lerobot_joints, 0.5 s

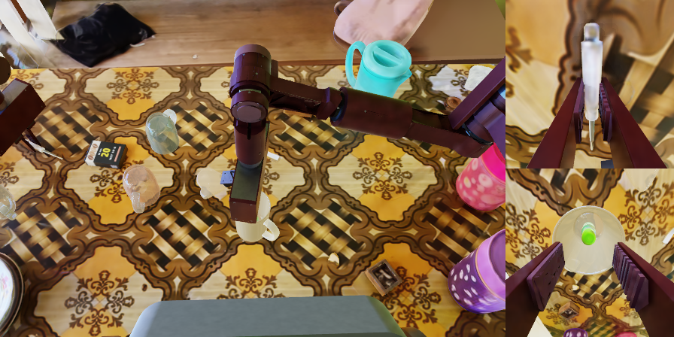R joints -6 92 16 -86 82 106 6, 366 0 162, 1 -1 -100, 98 -18 1, 42. L joints -14 41 36 -74 -107 69 -83, 598 551 24, -1 -1 -100, 90 -44 0, 11. Camera 23 8 898, 49 -2 -87, -3 -100 0
{"right_j1.pos": -6.0, "right_j2.pos": 91.6, "right_j3.pos": 15.6, "right_j4.pos": -85.6, "right_j5.pos": 82.3, "right_j6.pos": 105.5, "right_j7.pos": 5.9, "right_grip.pos": 46, "left_j1.pos": -13.9, "left_j2.pos": 41.3, "left_j3.pos": 35.5, "left_j4.pos": -73.7, "left_j5.pos": -107.2, "left_j6.pos": 69.4, "left_j7.pos": -82.7, "left_grip.pos": 12}

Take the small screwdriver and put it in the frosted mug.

{"right_j1.pos": -6.0, "right_j2.pos": 91.6, "right_j3.pos": 15.6, "right_j4.pos": -85.6, "right_j5.pos": 82.3, "right_j6.pos": 105.5, "right_j7.pos": 5.9, "right_grip.pos": 45, "left_j1.pos": -13.3, "left_j2.pos": 41.2, "left_j3.pos": 33.0, "left_j4.pos": -73.3, "left_j5.pos": -106.2, "left_j6.pos": 71.2, "left_j7.pos": -46.1, "left_grip.pos": 5}
